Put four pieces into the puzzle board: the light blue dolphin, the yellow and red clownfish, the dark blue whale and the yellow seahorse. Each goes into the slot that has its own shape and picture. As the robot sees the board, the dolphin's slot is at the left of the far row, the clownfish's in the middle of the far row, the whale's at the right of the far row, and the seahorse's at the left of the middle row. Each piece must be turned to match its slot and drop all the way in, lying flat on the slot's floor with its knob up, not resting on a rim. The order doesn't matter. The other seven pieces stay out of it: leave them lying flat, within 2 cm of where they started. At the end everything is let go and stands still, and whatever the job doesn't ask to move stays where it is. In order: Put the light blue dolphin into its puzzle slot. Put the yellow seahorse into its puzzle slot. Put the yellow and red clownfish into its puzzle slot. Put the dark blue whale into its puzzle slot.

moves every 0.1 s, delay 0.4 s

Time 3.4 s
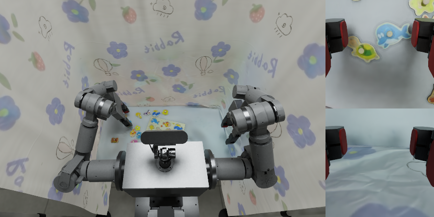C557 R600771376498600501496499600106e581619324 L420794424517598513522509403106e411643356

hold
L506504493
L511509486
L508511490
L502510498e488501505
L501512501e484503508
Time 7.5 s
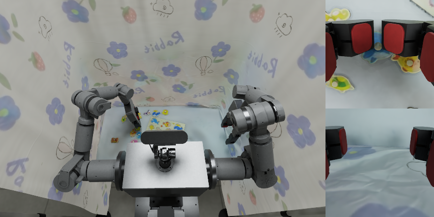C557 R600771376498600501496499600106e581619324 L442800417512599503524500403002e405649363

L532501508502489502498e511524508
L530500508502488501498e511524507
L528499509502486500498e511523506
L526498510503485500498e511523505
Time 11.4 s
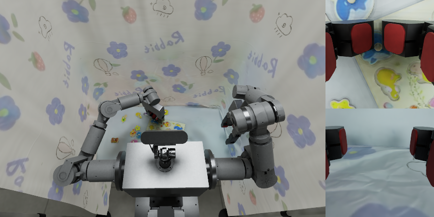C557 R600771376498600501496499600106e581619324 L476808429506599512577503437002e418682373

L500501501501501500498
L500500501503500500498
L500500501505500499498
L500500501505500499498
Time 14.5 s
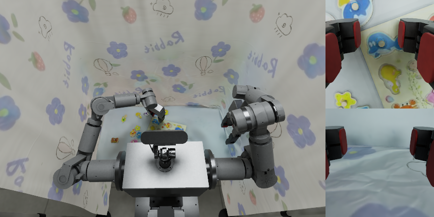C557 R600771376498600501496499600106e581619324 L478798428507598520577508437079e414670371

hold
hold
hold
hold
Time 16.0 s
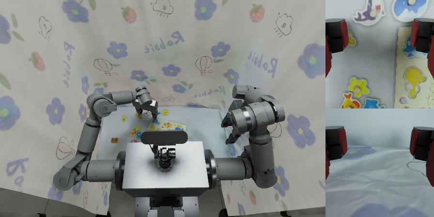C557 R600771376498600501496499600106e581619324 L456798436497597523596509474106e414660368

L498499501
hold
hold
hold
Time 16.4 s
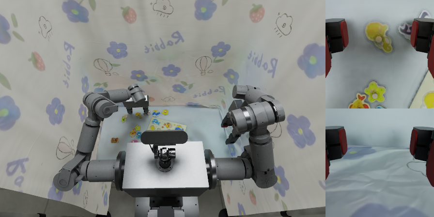C557 R600771376498600501496499600106e581619324 L439796442491596526600508504106e413655365

L500507498
L498513497
L498514499
L498514503e487515511
L499513503500500500460e483518513
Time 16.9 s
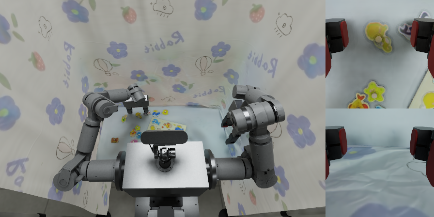C557 R600771376498600501496499600106e581619324 L439797441492596526600507504106e413655365

L498511503500500500460
L497509504500500501460
L499509503500500500460
L499507502500500500496e487512508
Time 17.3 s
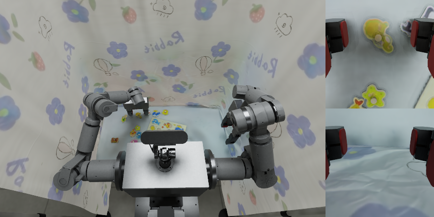C557 R600771376498600501496499600106e581619324 L438802441492596525600507504075e411659367

L499504501500500500476e485513508
L498506500
L499506501
L499505501
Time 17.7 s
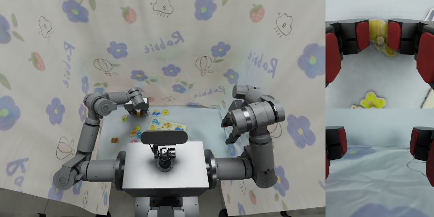C557 R600771376498600501496499600106e581619324 L438806443492596526600507504016e409663370

L499503501e491511505
L500499501e488509505
L499495500
L498490500
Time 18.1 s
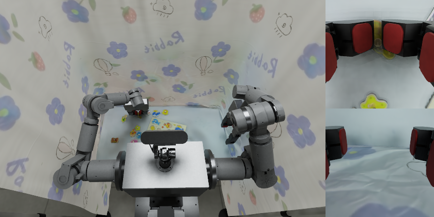C557 R600771376498600501496499600106e581619324 L438808442492596525600508504002e406667372

L500486500
L500484501e492497500
L500484500e490499501
L499491501
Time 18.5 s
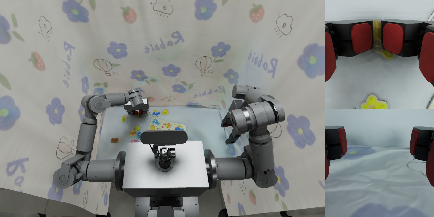C557 R600771376498600501496499600106e581619324 L438807443491596525600508504002e403669373

L499498500
hold
hold
L502499499500501500498e501498499
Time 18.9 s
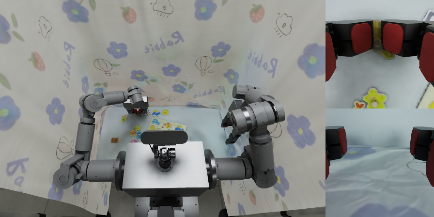C557 R600771376498600501496499600106e581619324 L438802443492596525600508504002e400667373

L511499493499506500498e503494498
L523500486498513499498e506490496
L532500478497519498498e507485494
L537499472497524498498e510482492
L538499467497526499498e512480490
L537500464497527499498e514479488
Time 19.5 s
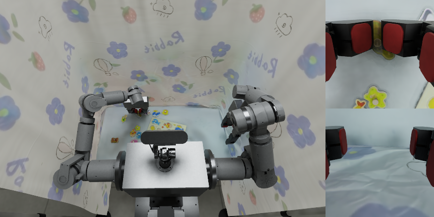C557 R600771376498600501496499600106e581619324 L441801441493597525600508498002e401666372

L533500462497527498498e514478486
L528499462498526498498e513478485
L522499466499524499498e512479485
L517499470500522499498e512482485
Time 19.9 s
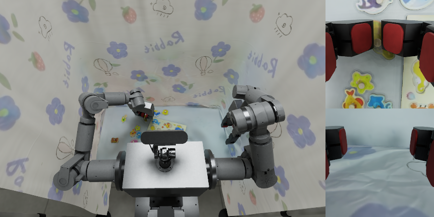C557 R600771376498600501496499600106e581619324 L456801429504598521593505463002e405658368

L511500475501519499498e511484486
L507499481501515499498e509487488
L505499487501510500498e507491491
L503499493501505500498e505495495
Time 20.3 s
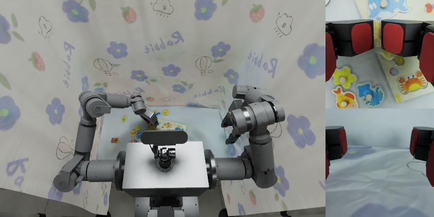C557 R600771376498600501496499600106e581619324 L468801414512598516573502431002e411650363

L500500498e502498498
hold
hold
hold
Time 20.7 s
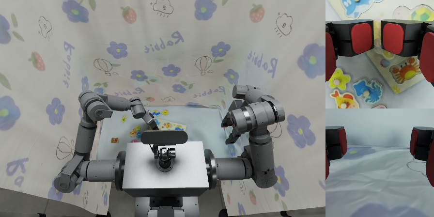C557 R600771376498600501496499600106e581619324 L470801407516598515559503419002e414645358

hold
L498504500500499501498
L496508499500498502498
L497510499e497510508
L499511500e491513512
L500507501
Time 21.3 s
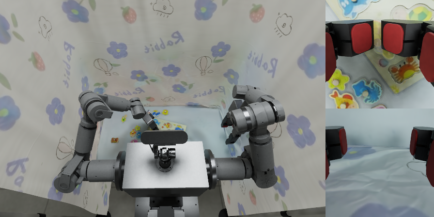C557 R600771376498600501496499600106e581619324 L470801406516598515558503418002e414645358

L500502500
hold
hold
L500502500499499500498
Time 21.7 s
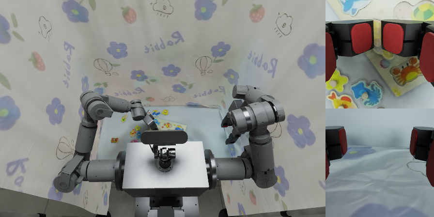C557 R600771376498600501496499600106e581619324 L470805407514598515559504419002e414648360

L500504499
L500504499
L500503500e488511511
L500503500e484513513
L500502501
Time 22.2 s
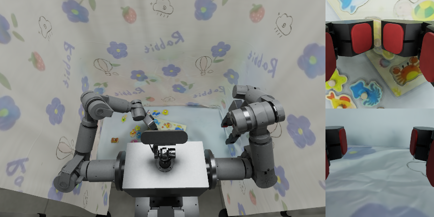C557 R600771376498600501496499600106e581619324 L469806406514598514559503420002e413649361

L500501501
L500501502
L501501501e490511509
L502500501e489513510
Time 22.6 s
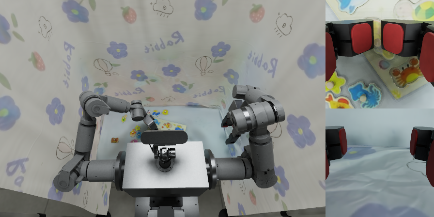C557 R600771376498600501496499600106e581619324 L470807406514598514560503420002e410652364

hold
L500501501501500500498
L500501501503500499498
L500502500504500498498e494496499
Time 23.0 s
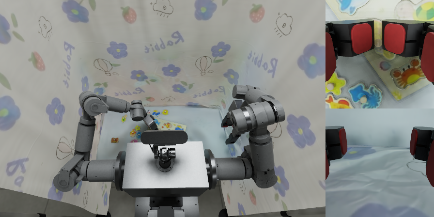C557 R600771376498600501496499600106e581619324 L470807407514598514560503420002e408654366

L500501501505500498498e491498500
L500501501505501498498
L500500500502501498498
hold
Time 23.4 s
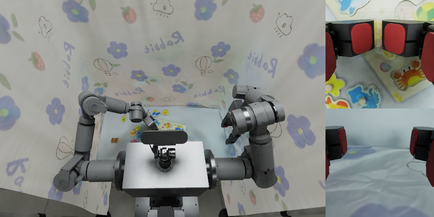C557 R600771376498600501496499600106e581619324 L470808407515598517560505420002e407654366

hold
hold
hold
L500496500
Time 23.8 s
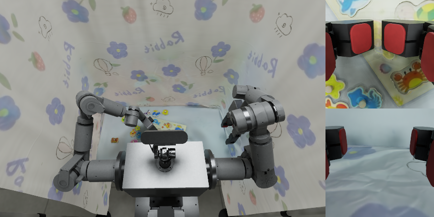C557 R600771376498600501496499600106e581619324 L470808407517596521560507420002e405653366

L500493500
L500485500500500500540
L500479500500500500540
L500477500500500500540e488492497
L500479500500500500540e490493497
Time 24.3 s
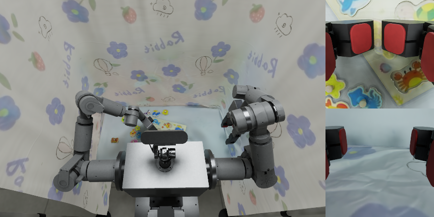C557 R600771376498600501496499600106e581619324 L470807407518596521560507420002e404652366

L500482501500499500540
L500484500500499500531
L500491500500500500519
L500497500500500500507
